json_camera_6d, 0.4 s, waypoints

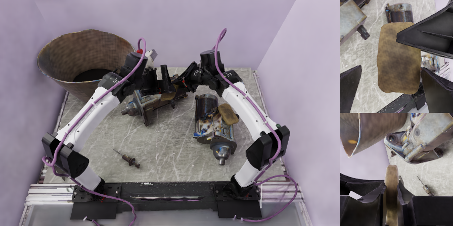R 20 -123 845, -67 -14 73, 52 61 60, 11. L -24 -93 815, 57 -16 80, 81 -5 -59, 88. Camera 960, 3 -52 -86
{"right": {"position": [0.020, -0.123, 0.845], "rotation": [0.529, -0.783, 0.328, 0.524, 0.605, 0.599], "gripper": 0.011}, "left": {"position": [-0.024, -0.093, 0.815], "rotation": [-0.130, -0.987, -0.097, 0.808, -0.049, -0.587], "gripper": 0.088}}

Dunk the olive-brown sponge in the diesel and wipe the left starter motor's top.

{"right": {"position": [0.020, -0.123, 0.845], "rotation": [0.529, -0.783, 0.328, 0.524, 0.605, 0.599], "gripper": 0.003}, "left": {"position": [-0.015, -0.095, 0.813], "rotation": [-0.140, -0.982, -0.129, 0.792, -0.032, -0.610], "gripper": 0.088}}
